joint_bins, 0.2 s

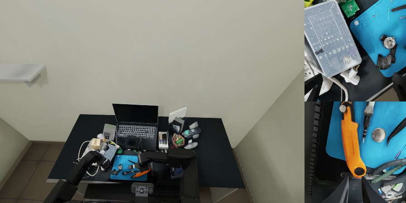R joints -63 10 96 -88 -59 25 79, 339 45 91, 0 -1 -100, 95 31 0, 18. L joints 11 -56 -17 99 57 -19 -72, 378 354 131, 27 -20 -94, -60 -80 0, 99. Camera -55 -61 1257, 69 5 -72, 5 -100 -2

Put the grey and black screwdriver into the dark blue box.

127 98 137 152 122 107 124 45 128 128 128 128 128 128 128 253
